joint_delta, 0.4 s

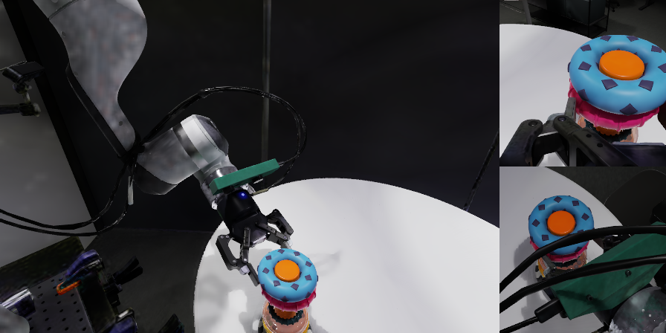R joints -7 20 -5 -134 -79 115 -28, 434 -298 158, -13 -90 -42, -99 15 0, 80. Camera 196 -486 533, 60 65 -47, 73 -69 -1

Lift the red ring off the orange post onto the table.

R506391501488540467398490
